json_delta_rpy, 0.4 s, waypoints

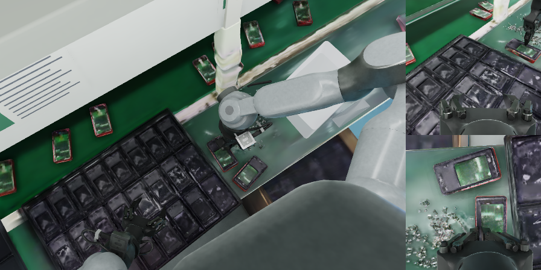R 355 -251 27, 0 0 -100, -1 100 0, 8. L 306 47 113, 47 -53 -71, -74 -67 0, 74. Camera 114 -9 1080, 29 -17 -94, -51 -86 0

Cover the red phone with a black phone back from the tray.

{"right": {"position": {"x": 1.2, "y": -1.3, "z": 0.9}, "rotation": {"roll": 0.0, "pitch": -0.2, "yaw": 0.1}, "grip": 0.00}, "left": {"position": {"x": 0.1, "y": 0.0, "z": -0.1}, "rotation": {"roll": -0.1, "pitch": 0.0, "yaw": 0.0}, "grip": 0.85}}
